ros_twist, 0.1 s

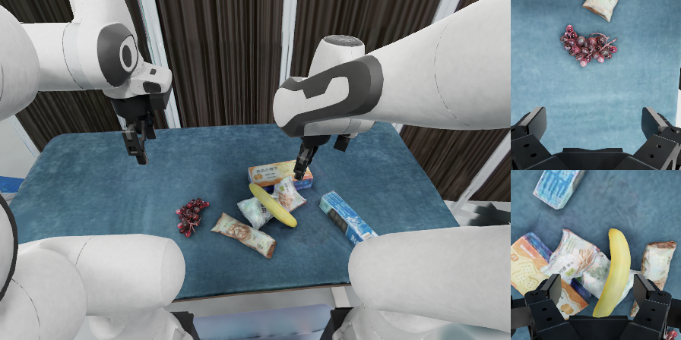R 340 -114 222, 7 8 -99, -89 45 -2, 66. L 328 263 300, -1 -1 -100, -100 -4 1, 85. Camera -205 21 749, 71 -1 -70, -2 -100 0

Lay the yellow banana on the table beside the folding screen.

right_twist: {linear: {x: 0.005, y: 0.069, z: -0.052}, angular: {x: 0.04, y: 0.00, z: -0.22}}
right_gripper: {position: 0.066}
left_twist: {linear: {x: 0.000, y: 0.000, z: 0.000}, angular: {x: 0.00, y: 0.00, z: 0.00}}
left_gripper: {position: 0.085}
